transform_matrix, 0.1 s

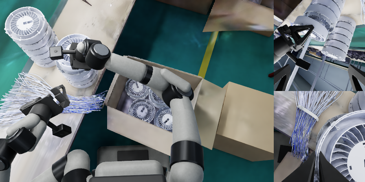R 423 202 248, -7 50 -87, 99 13 -1, 6. L 275 241 363, 79 -2 -62, -29 88 -39, 89. Camera 30 -23 1075, 32 -1 -95, -4 -100 0
right matrix: -0.112 0.991 -0.071 0.423 0.858 0.133 0.496 0.202 0.501 -0.006 -0.865 0.248; gripper: 0.006
left matrix: -0.549 -0.285 0.786 0.275 -0.481 0.877 -0.017 0.241 -0.684 -0.387 -0.618 0.363; gripper: 0.089

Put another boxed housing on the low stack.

right matrix: -0.118 0.991 -0.066 0.421 0.857 0.135 0.498 0.219 0.502 0.002 -0.865 0.241; gripper: 0.000
